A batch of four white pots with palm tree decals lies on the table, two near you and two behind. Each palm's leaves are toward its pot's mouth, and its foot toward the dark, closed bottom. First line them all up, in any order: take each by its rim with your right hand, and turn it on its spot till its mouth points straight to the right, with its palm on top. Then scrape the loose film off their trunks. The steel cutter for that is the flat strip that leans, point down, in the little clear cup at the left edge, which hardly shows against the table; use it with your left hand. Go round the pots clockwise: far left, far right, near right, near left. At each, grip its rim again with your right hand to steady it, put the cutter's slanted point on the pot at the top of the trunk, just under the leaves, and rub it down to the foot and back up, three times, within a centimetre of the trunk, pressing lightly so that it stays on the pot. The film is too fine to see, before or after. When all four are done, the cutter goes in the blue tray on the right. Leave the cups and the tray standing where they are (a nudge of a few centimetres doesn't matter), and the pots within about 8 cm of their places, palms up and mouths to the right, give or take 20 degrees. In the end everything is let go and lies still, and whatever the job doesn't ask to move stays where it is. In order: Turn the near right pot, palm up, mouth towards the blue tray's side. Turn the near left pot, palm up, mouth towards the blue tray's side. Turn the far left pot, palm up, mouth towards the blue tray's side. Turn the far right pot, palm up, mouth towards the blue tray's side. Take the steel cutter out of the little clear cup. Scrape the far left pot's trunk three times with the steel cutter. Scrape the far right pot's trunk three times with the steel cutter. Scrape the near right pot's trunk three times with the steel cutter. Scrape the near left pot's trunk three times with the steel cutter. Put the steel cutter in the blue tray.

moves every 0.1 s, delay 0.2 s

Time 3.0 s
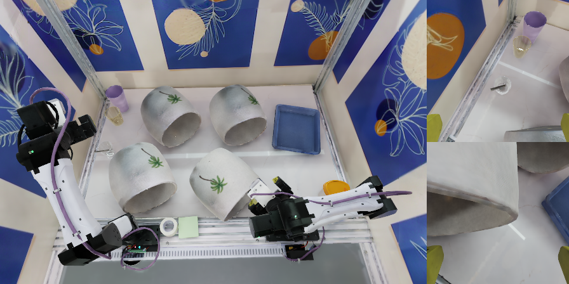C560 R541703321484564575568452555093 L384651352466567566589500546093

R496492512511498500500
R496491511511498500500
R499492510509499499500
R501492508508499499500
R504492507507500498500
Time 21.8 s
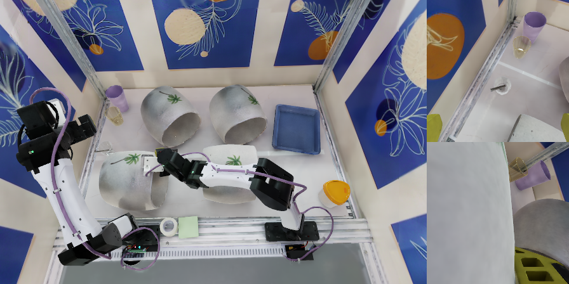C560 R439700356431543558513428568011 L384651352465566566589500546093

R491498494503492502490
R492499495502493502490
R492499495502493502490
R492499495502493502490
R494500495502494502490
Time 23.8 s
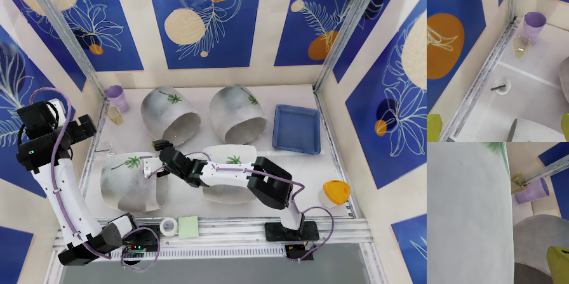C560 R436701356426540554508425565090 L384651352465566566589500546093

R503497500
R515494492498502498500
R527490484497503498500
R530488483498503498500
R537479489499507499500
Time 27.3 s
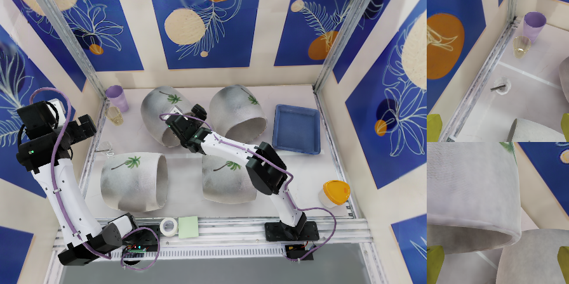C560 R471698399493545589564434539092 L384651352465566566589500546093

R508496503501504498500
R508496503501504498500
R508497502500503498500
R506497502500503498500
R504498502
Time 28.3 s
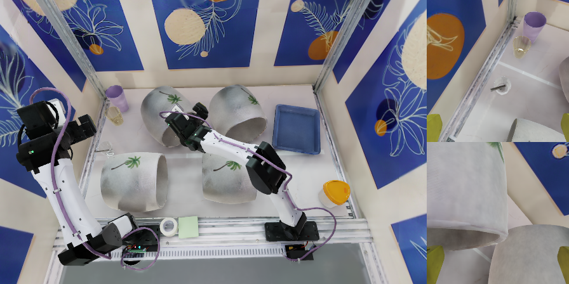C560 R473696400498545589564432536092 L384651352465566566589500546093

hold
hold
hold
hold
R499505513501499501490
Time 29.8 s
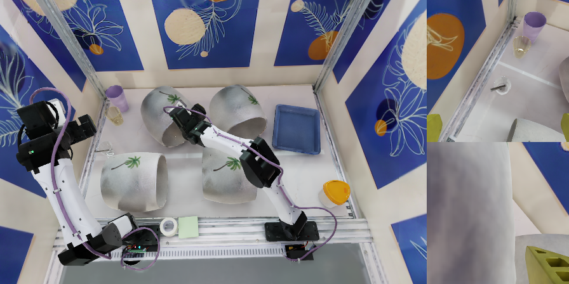C560 R475703411501546589564431535032 L384651352465566566589500546093

R492493499501496502483
R492493498501496502487
R491492501502492502490
R490492504502489501495
R488492509503482499495
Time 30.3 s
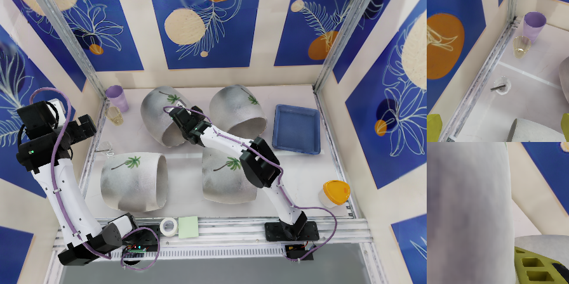C560 R475703411500545589564431535011 L384651352465566566589500546093

R487492513504475498495
R484491515504471498490
R480490515505468497490
R475489512506466497490
R472489509507465497490
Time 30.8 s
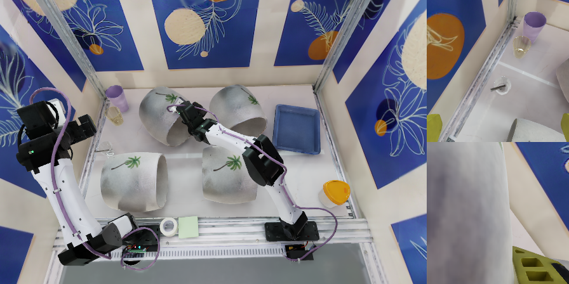C560 R473702417484544588555430545011 L384651352465566566589500546093

R469489507508464497490
R465489506508463498490
R461489504508463498490
R459489502508463499490
R464491497507470500490
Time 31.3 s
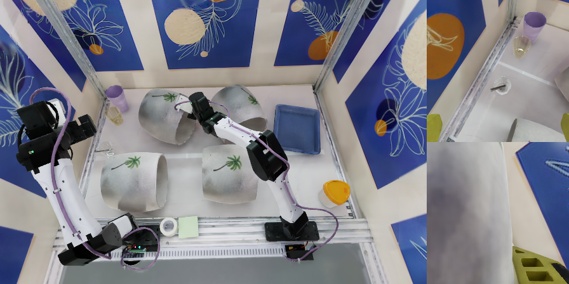C560 R471700425459541582537426556011 L384651352465566566589500546093

R465492494506472501490
R465493491505474501490
R465494491505474502490
R466495489504476502490
R469496486503480503490
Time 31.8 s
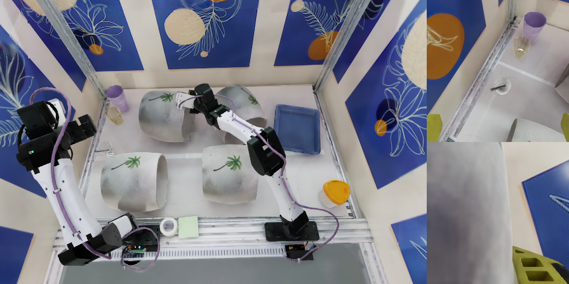C560 R466699430443539573522422559011 L384651352465566566589500546093

R469496485503480503490
R468496485502480503490
R466496486502478503490
R469497484502480503490
R472498482501483503490
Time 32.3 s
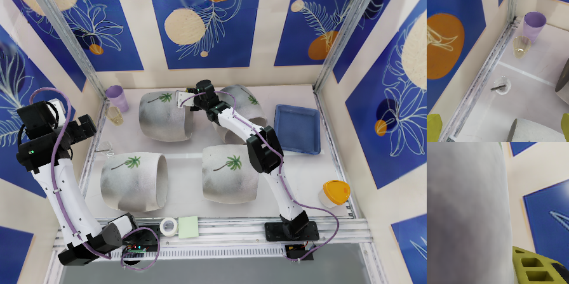C560 R463698432436537567515420559011 L384651352465566566589500546093

R474498480501486504490
R475498480500487504490
R475498480500487504490
R475498481500487504490
R476498481500487504490
R477499482499488504490
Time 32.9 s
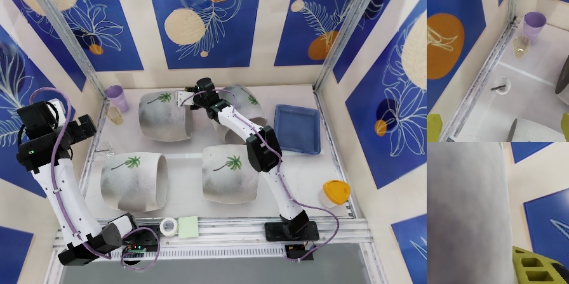C560 R462698432433536565513420558011 L384651352465566566589500546093

R479500483498490504490
R481501483498491504490
R482501484497492503490
R484501485497493503490
R485501486497493503490
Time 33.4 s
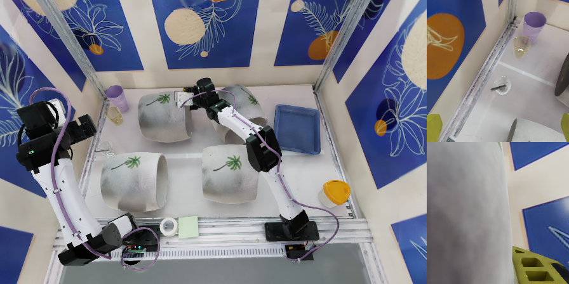C560 R461697432430534563511418556011 L384651352465566566589500546093

R485501486496493503490
R487501486496494502490
R488501487496495502490
R489501488496495502490
R490502488496496502490
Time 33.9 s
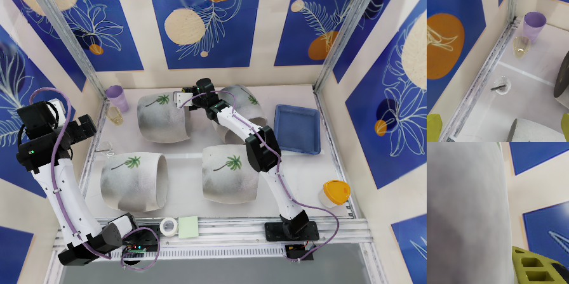C560 R459697431429534562510418556011 L384651352465566566589500546093

R491502489496496502490
R493502491496497501490
R496502493496497501490
R498503495496498501490
R500502497496499500490
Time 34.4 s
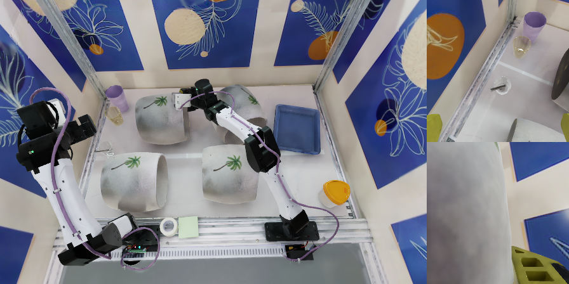C560 R457697429427533559509418557011 L384651352465566566589500546093

R501502498497500500490
R502502498497500500490
R502502498497500500490
R509502505498503499540
R516502511500506497540
R518501515503508496540
R529496529509513495540
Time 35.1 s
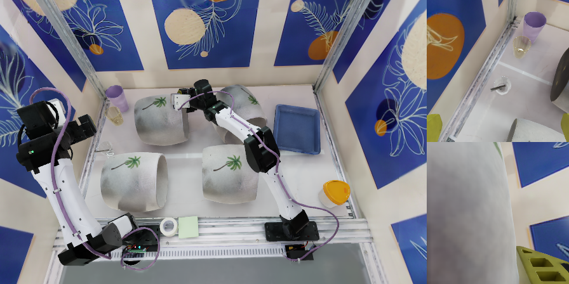C560 R452699423422535551507423564049 L384651352465566566589500546093

R533494534510514494538
R533494535511514494519
R533494535512514494500
R533493536512514494500
R541484527512515495500
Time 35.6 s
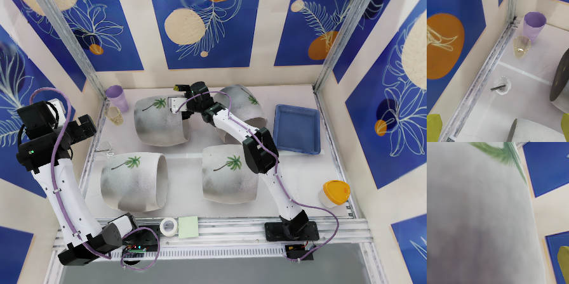C560 R451699422421536549507425566092 L384651352465566566589500546093

R550474519512515497500
R556472505509516497500
R554459494508515497500
R549452488508515498500
R547449487506517500500
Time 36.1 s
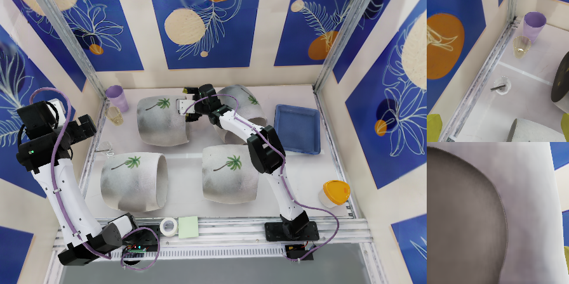C560 R464704421426542553507427568092 L384651352465566566589500546093

R549453488503520501500
R550460489500522501500
R552465490498523501500
R556470489495524501500
R555475490495523500500
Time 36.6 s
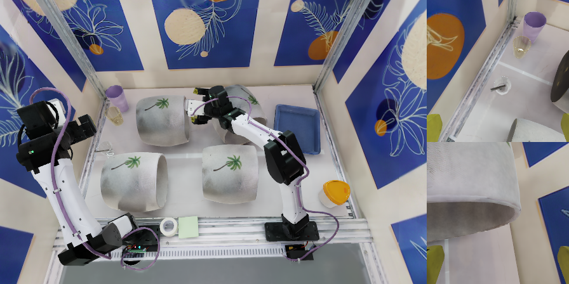C560 R475692410432542559517430569092 L384651352465566566589500546093

R558478489494523500500
R559480487494522501500
R557483486494521500500
R558483486495521501500
R558484485495521501500
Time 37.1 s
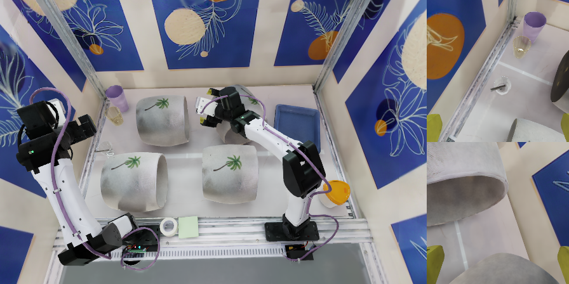C560 R489686402439547564531440574092 L384651352465566566589500546093

R557487485495521501500
R558488485494521500500
R559489485494522500500
R561492484493523500500
R564496484493523500500
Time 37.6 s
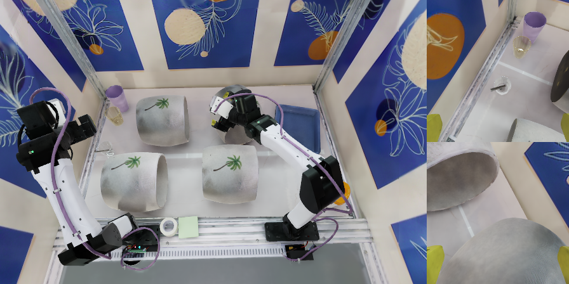C560 R504681395445551567545451574092 L384651352465566566589500546093

R564499484492523499500
R563501485492523499500
R562506488492522498500
R563512489493522498500
R563516491493522497500
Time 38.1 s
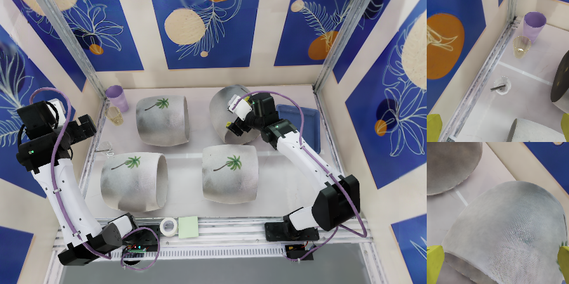C560 R521680389455556569562463570092 L384651352465566566589500546093

R561520494493522497500
R558520497494521497500
R557522499494521497500
R552526502494522498500
R548528504495523498500
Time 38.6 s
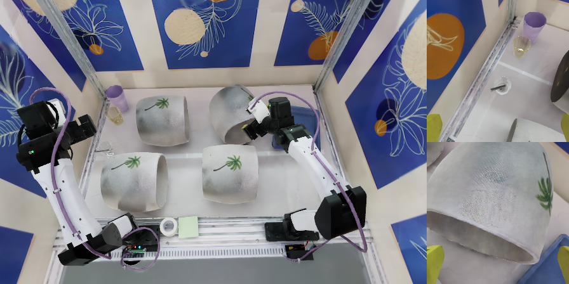C560 R539689388468564570577474559092 L384651352465566566589500546093

R539523505497520498500
R533524511499521497500
R528522517500522497500
R527522518501522496500
R525514515502519495500
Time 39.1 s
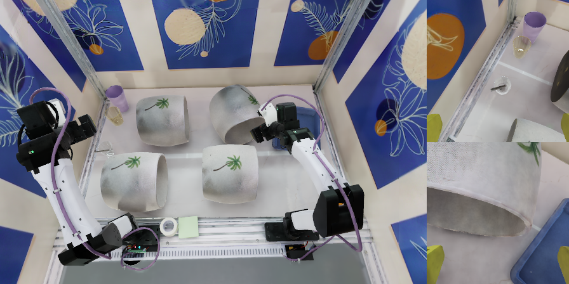C560 R547699388477570568587484546092 L384651352465566566589500546093

R523509514503517494500
R520506514504514494500
R519507513504513493500
R517506512504512493500
R517505511504511492500
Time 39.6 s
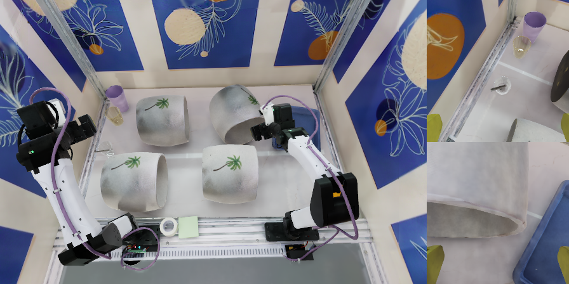C560 R550705392484572568593488535092 L384651352465566566589500546093

R516506510504510492500
R517506509503510492500
R516505509503510492500
R516503507504509492500
R516500506504508492500
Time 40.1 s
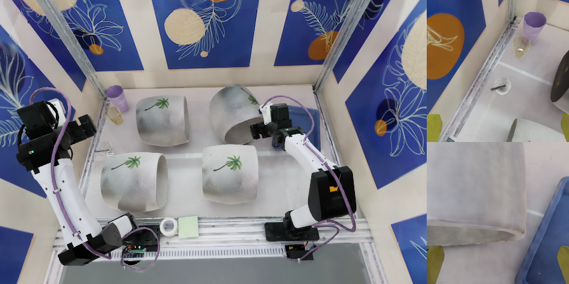C560 R550708395487572568595489530092 L384651352465566566589500546093

R517497505504507492500
R517498504504506491500
R517498503504506491500
R517498503504506491500
R516499502503506492500
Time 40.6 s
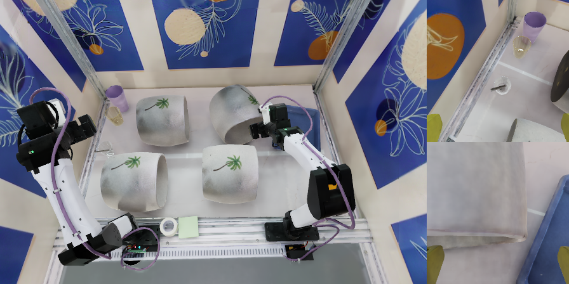C560 R550709396488572569595489528092 L384651352465566566589500546093

R513498502503505493500
R510497502502503494500
R507497501502502496500
R504497500
R502497500
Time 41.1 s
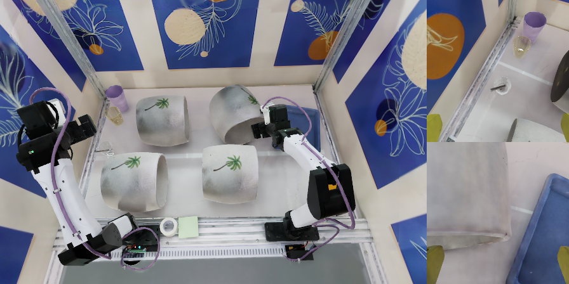C560 R553709396496571571596482523092 L384651352465566566589500546093

R500497499
R499497499
R499497499
R499498499
R499498499
R499498499
hold
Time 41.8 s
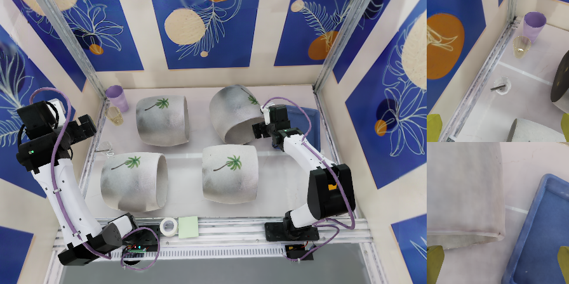C560 R554709396497570571595481523092 L384651352465566566589500546093

hold
hold
hold
R498505514501499500490
R496511528502499501490
R496511530502499501481
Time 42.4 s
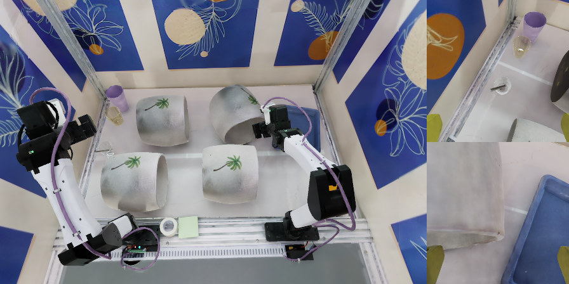C560 R554708396497570572595481523088 L384651352465566566589500546093

R497514531502500501481
R498509529503500501481
R498502525504500501481
R498499519503500501481
R500502509501500501481
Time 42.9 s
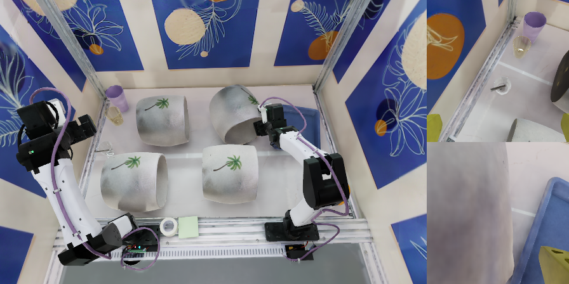C560 R553715403497570572595480523054 L384651352465566566589500546093

R501507503499500500481
R502507502498500500481
R502507502498500500481
R502507501498500500483
R502506501498500500487
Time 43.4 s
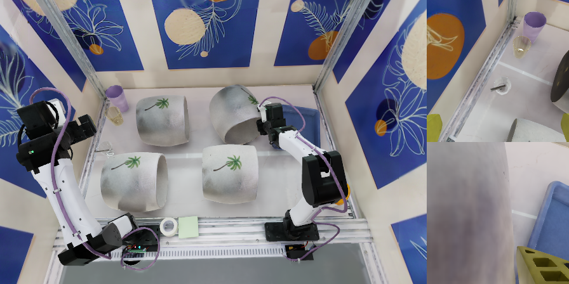C560 R552715404497569572595480523017 L384651352465566566589500546093

R501505504498496500489
R501504507499492499490
R502501513500485497495
R502499518501480495495
R501497522502476493495
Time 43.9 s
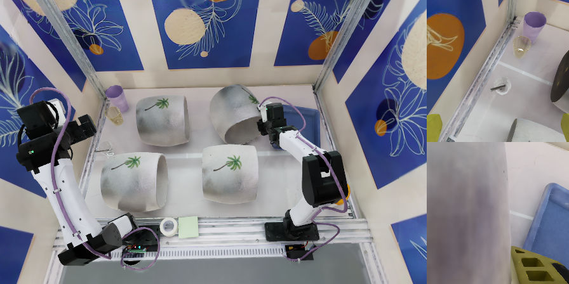C560 R554714405496568573594477527011 L384651352465566566589500546093

R499495524503474492490
R497494524504472491490
R495494523505472490490
R493494522506471491490
R492495522506471492490
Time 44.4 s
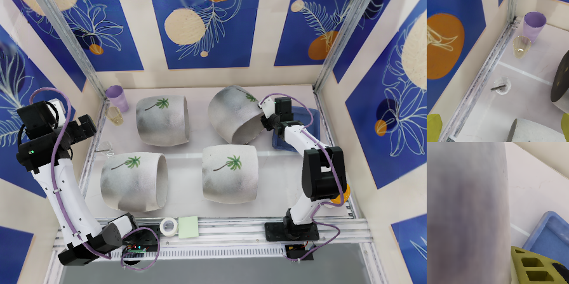C560 R554712412482566573581467549011 L384651352465566566589500546093

R491495521506471493490
R489495520506471493490
R487496518506472494490
R487496516506472495490
R486497515506472496490
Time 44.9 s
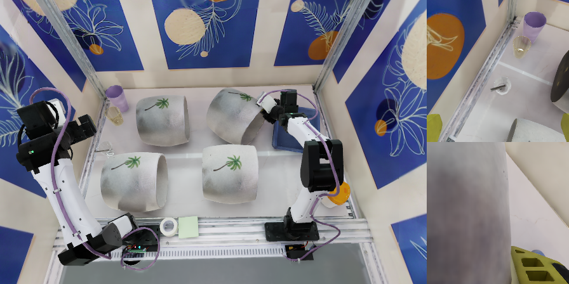C560 R551708420466561571558454567011 L384651352465566566589500546093

R485498513507472497490
R484498511507471497490
R483499509507473498490
R487501506504479499490
R489503503503481500490
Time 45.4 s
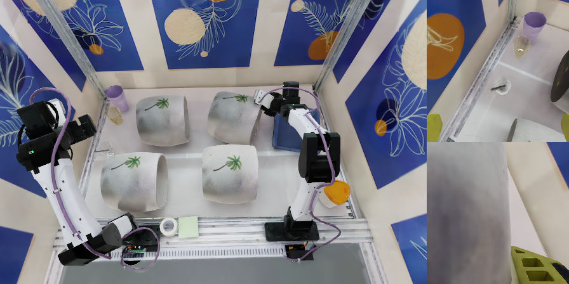C560 R546705425448556565532443575011 L384651352465566566589500546093

R490504502501483501490
R490505502501483501490
R492506502500485502490
R492506501499486502490
R492507500499486503490
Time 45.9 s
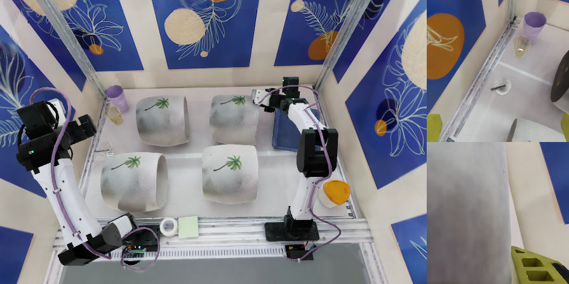C560 R542702427439553559516436575011 L384651352465566566589500546093

R493507500498487503490
R495508498498490503490
R497509498496493503490
R499509497496495503490
R500510497495495503490
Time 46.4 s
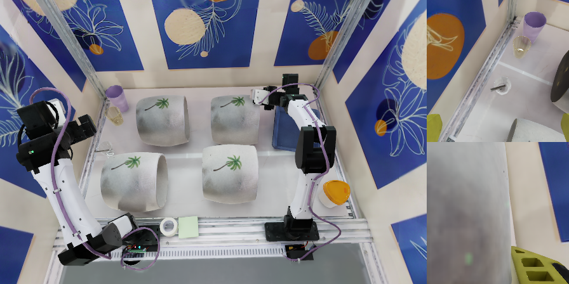C560 R539701428433551554509433574011 L384651352465566566589500546093

R500510497495496503490
R500510498495496503490
R501510497494497503490
R500510496494498503490
R500509495495499502490
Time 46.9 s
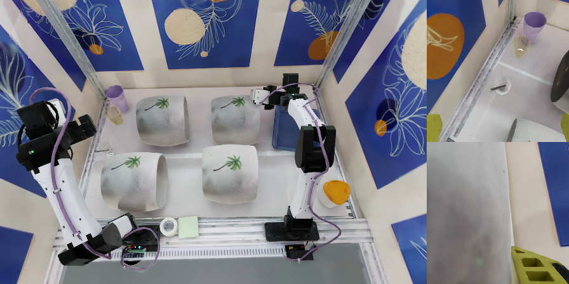C560 R539702429431550552507433574011 L384651352465566566589500546093

R500507495496500501490
R499507495496500501490
R499507495496500501490
R499507495496500501490
R499506496496500501490
R499506496496500501490
R499506496496500500490
R499506496496500500490
R499506496497500500490
R499505496497500500490
R498505497
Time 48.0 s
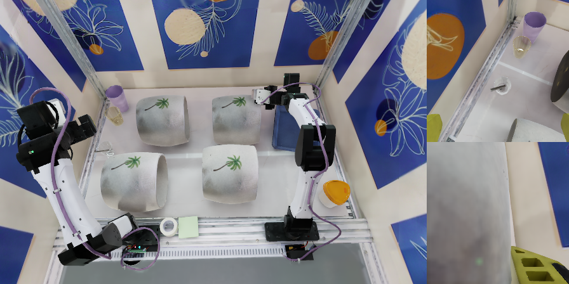C560 R540702429430549551507433574011 L384651352465566566589500546093

R498505497
R499503499499500500540 L497511505500497497485
R501501501500500500540 L493522509499494495485
R501498504502500500540 L489534515499490492492
R502488513509501499514 L487538519500488491500
R502485515511501498508 L484535521501487492500
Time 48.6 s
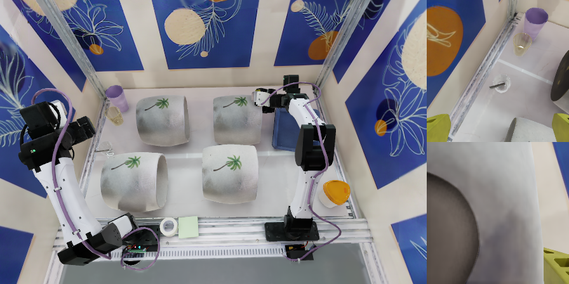C560 R540706425429554545507442581055 L383656353467570564587497549079

R503483518513501498500 L482535522501485492500
R503482518513501498500 L481536523502485492500
R503482519514501498500 L482536522502485493500
R502483518513501498500 L483538521501485493500
R502483518513501498500 L483538521501484493500
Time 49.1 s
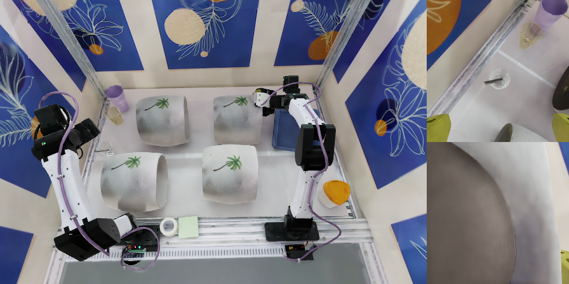C560 R539707424428554544507444582063 L379672359467575557578487561079

R502483517513501498500 L484537520501485493500
R510475510513501499500 L484539520501485493500
R516468502512500499500 L484540520501485493500
R519464494511499499500 L485539518501486493500
R525454490511499499500 L484541518501486493500
